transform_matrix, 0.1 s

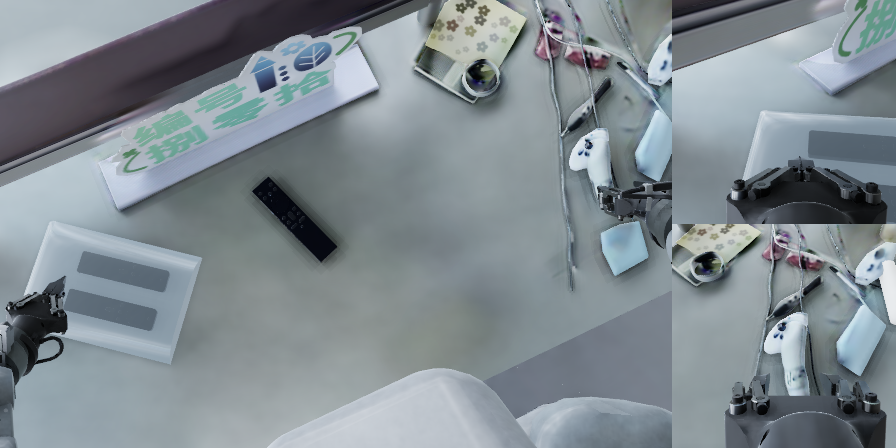R 268 -587 93, 48 -15 -86, -29 -96 0, 59. L 510 272 33, 59 -39 -71, -55 -84 0, 0. Camera 106 -24 1330, 23 -10 -97, -42 -91 0
right matrix: 0.825 -0.294 0.483 0.268 -0.254 -0.956 -0.148 -0.587 0.506 0.000 -0.863 0.093; gripper: 0.059
left matrix: 0.590 -0.550 0.591 0.510 -0.389 -0.835 -0.388 0.272 0.707 -0.001 -0.707 0.033; gripper: 0.000

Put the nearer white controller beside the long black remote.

right matrix: 0.835 -0.263 0.483 0.283 -0.227 -0.965 -0.132 -0.591 0.501 0.001 -0.865 0.076; gripper: 0.060
left matrix: 0.591 -0.550 0.590 0.510 -0.390 -0.835 -0.389 0.272 0.707 0.000 -0.707 0.033
